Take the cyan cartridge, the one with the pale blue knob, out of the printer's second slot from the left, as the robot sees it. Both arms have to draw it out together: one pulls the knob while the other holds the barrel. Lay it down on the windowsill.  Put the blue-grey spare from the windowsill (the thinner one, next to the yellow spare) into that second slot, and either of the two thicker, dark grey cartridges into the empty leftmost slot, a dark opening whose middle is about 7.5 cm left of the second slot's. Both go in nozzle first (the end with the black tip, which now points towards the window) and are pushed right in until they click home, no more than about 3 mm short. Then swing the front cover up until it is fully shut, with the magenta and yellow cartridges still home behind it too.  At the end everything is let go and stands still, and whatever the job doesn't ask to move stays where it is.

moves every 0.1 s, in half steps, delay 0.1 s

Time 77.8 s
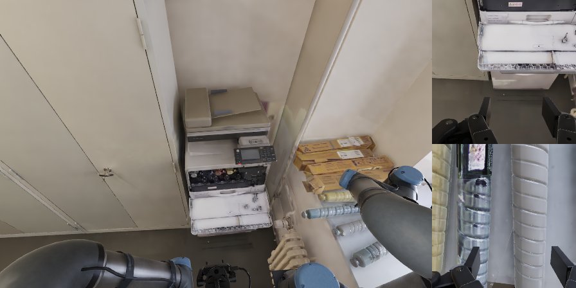C546 R663726356500600500519500402075 L499729304492570571599500511057

R393502559500512500500
R427502535500508500500
R467502515
R493500504
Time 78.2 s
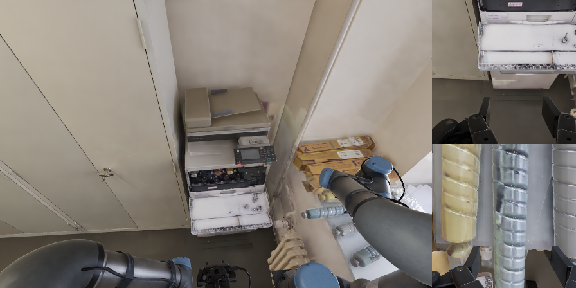C546 R649726364500600500513500401075 L499729304492570571599500511057

hold
hold
hold
R500512498500500500487
R500524498500500498487
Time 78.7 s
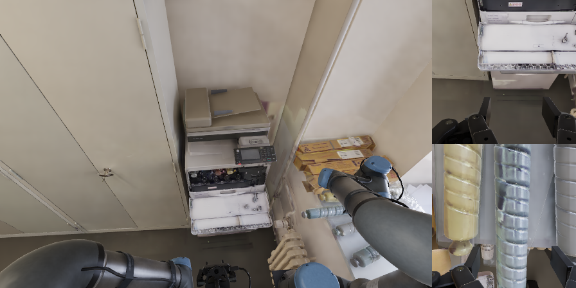C546 R649726364500600500513500401074 L499729304492570571599500511057

R500534500500500498488
R500534500
R502534500
R502534500
